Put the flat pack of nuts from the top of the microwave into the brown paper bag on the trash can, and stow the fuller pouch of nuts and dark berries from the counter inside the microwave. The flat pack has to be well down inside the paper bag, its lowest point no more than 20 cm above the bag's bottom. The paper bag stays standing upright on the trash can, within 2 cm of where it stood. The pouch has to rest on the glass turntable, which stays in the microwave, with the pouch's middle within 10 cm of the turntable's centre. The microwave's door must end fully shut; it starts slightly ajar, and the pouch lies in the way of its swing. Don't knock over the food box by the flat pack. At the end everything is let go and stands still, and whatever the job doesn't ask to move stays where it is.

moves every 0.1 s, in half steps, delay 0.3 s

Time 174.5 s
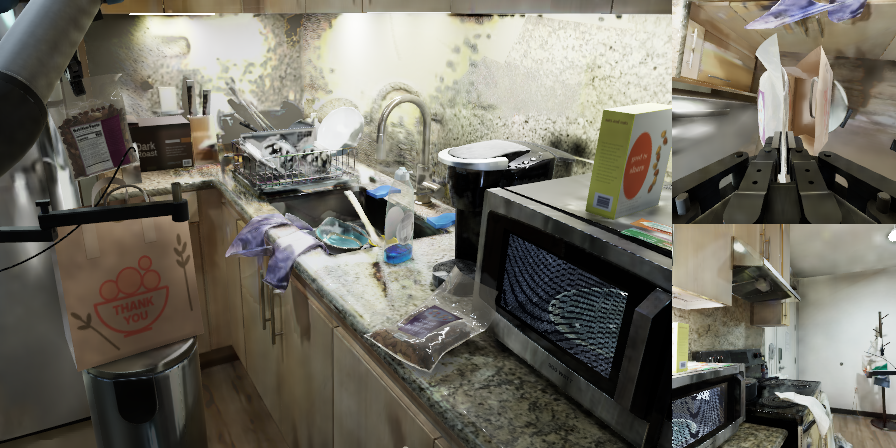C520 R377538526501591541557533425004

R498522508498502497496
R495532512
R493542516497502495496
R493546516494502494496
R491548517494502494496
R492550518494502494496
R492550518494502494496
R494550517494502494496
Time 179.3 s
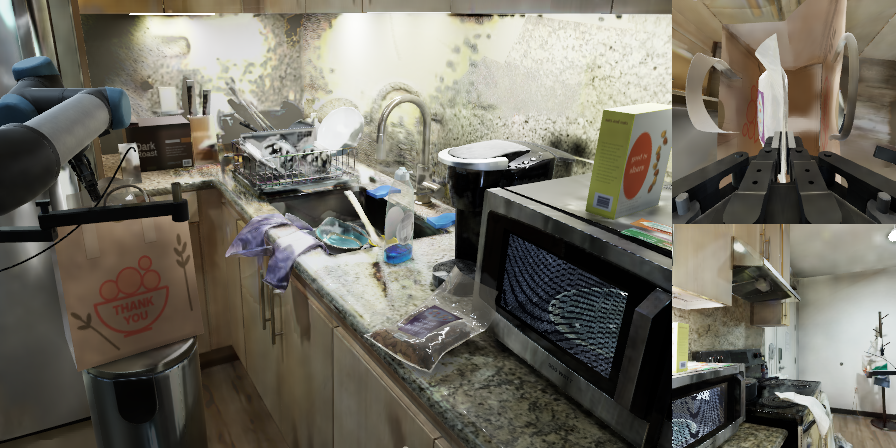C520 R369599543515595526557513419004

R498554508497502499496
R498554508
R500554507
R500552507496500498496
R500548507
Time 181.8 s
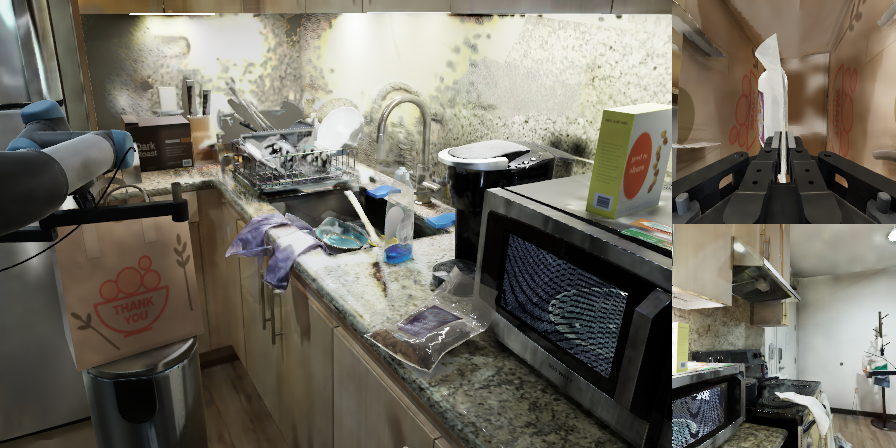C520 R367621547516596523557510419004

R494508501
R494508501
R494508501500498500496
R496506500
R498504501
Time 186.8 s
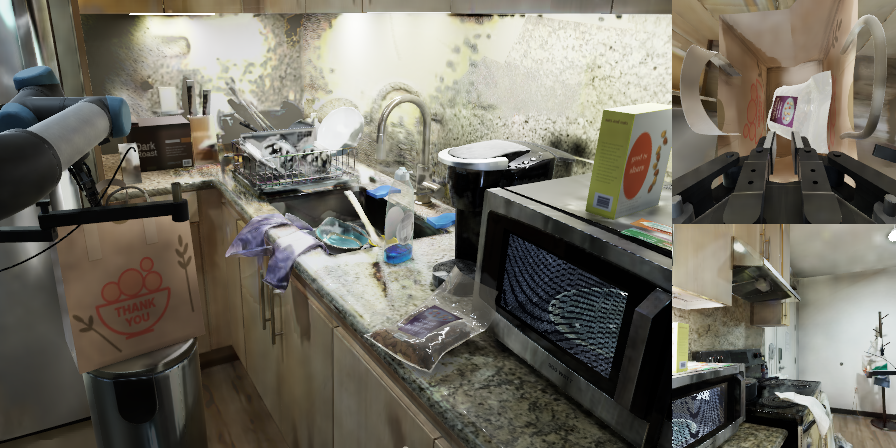C520 R369603543516596524556512418015

R508448491
R507456492
R507456492
R505456493
R505452493
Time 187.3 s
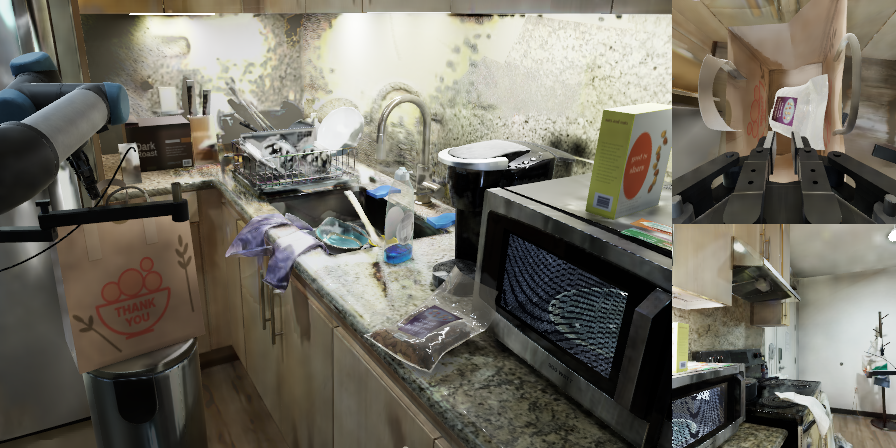C520 R369596542515595526557513419015

R508450493503500501500
R508448493
R508448493
R507448492
R506456494
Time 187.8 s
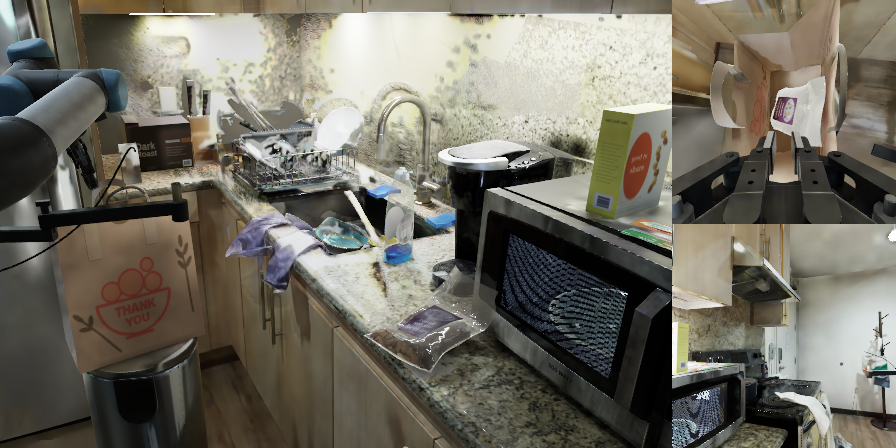C520 R369590540514595526557514419015

R508456493503500501500
R508456493
R509454492
R508450491
R508448491
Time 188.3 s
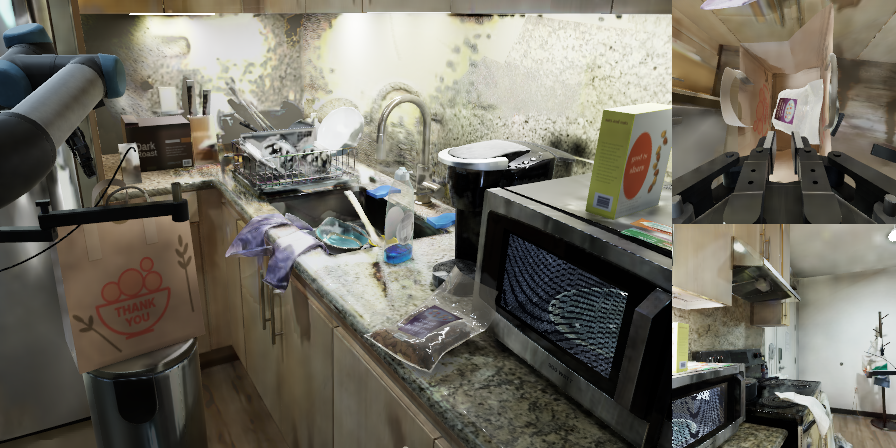C520 R370583539514595527557515419015

R508448491503500501500
R508448491
R509458492
R509458492504500502500
R510456490
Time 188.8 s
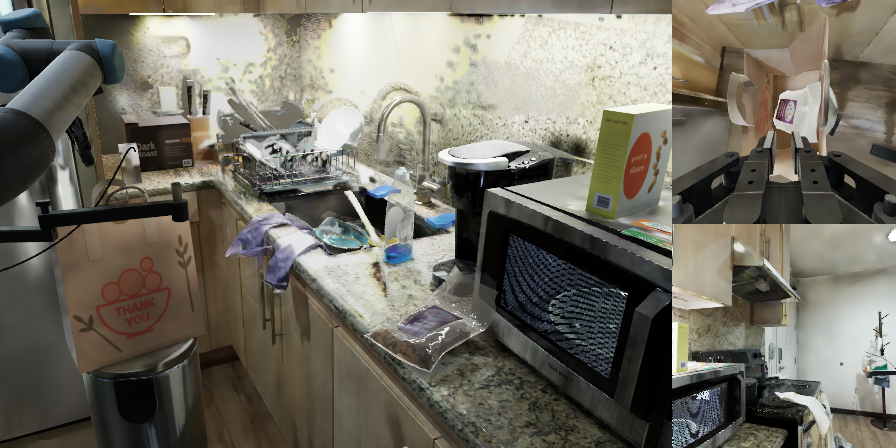C520 R370576538514595528557515420015

R510454490504500502500
R509450488504500502500
R509450488506500503500
R509450488506500503500
R511448487506498503500
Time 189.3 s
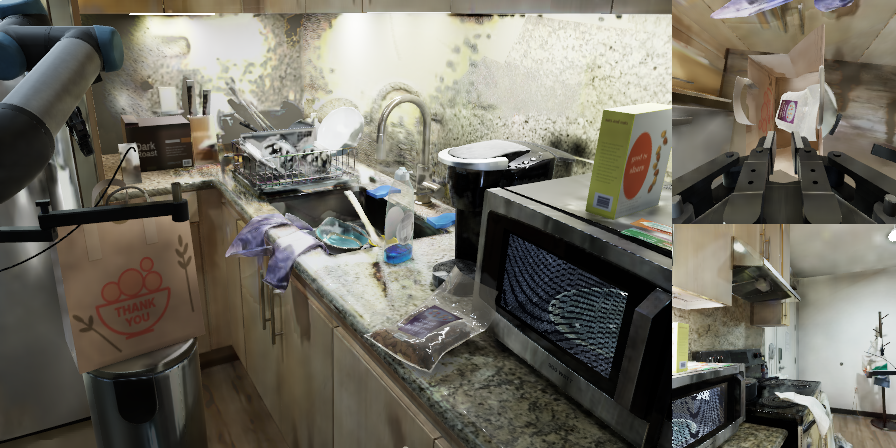C520 R371570537513595529557517420015

R510458490
R512460489504498502540
R512460489505498504540
R514458488505498504540
R514454485506498506540
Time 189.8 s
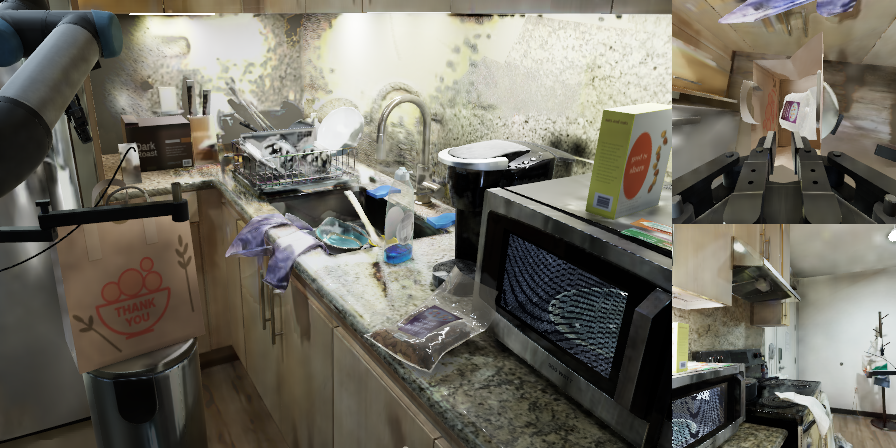C520 R372563535511594532558520421015

R514454485506498506528
R516454484504498507513
R516454484504498507500
R514464488503500505500
R511474491
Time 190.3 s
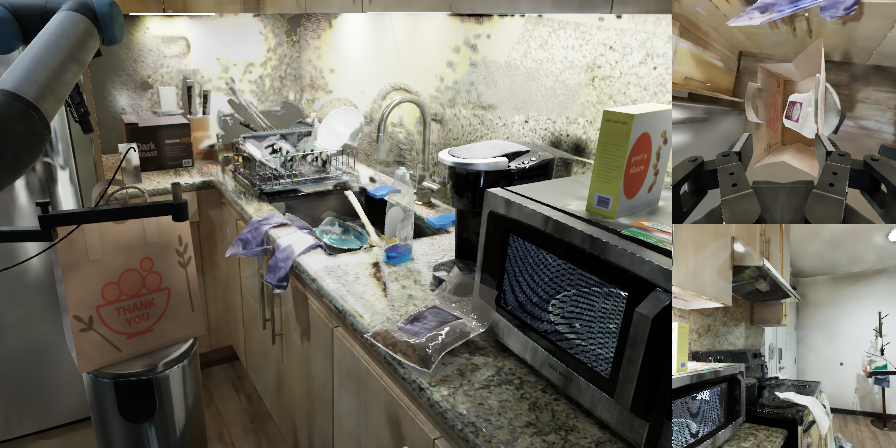C520 R374556533509593535558524422055

R509482495
R505490497
R503494498
R503496498
R504496500
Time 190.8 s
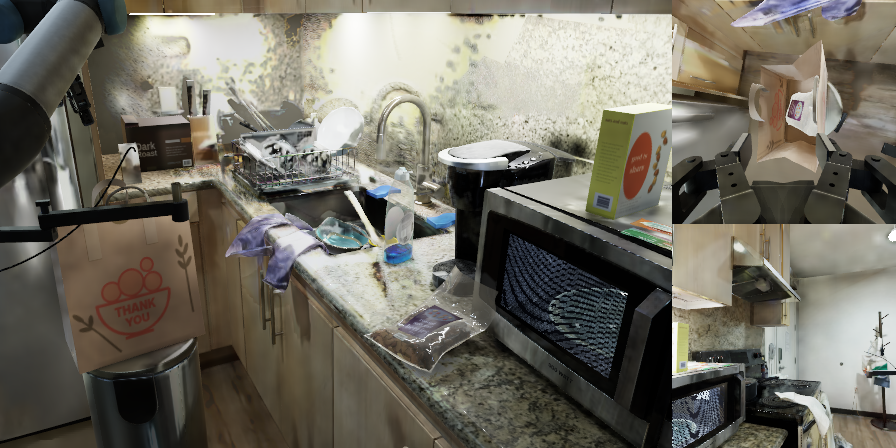C520 R375552532506593536558526423057

hold
hold
hold
hold
hold
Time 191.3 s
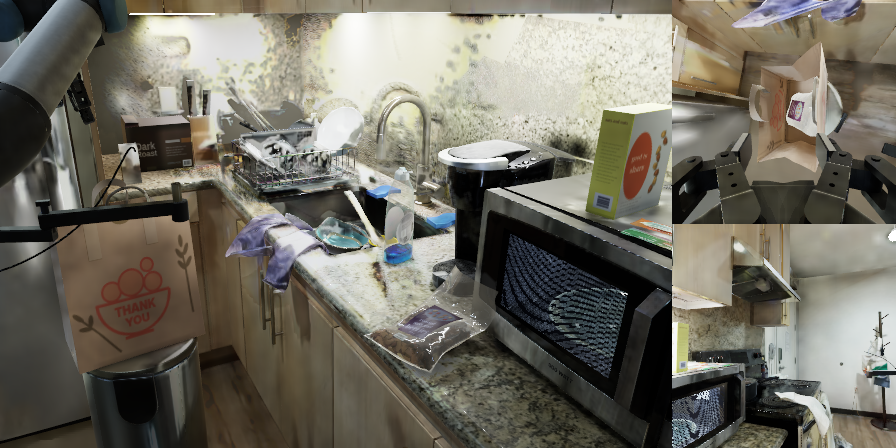C520 R375551531506593536558526423057

hold
R515498498501502502500
R562486496505512504500
R635466486509526508500
R718444469514542513500
R694452471511538512500
R752438444518550515500
R692454453514538513500
R751440419521552516500
